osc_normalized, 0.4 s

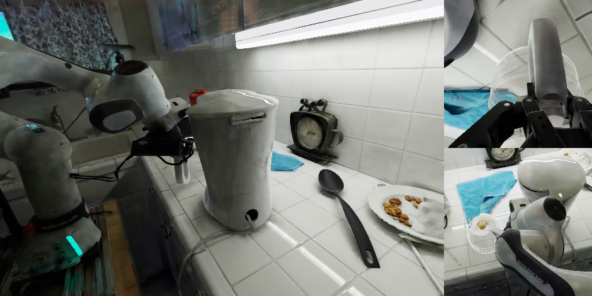R 362 -48 111, 33 37 -87, -75 66 0, 30. Camera 159 -707 403, 45 81 -37, 85 -52 -10

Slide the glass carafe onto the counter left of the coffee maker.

[-0.001, 0.001, 0.002, 0.000, 0.000, 0.000, 1.00]
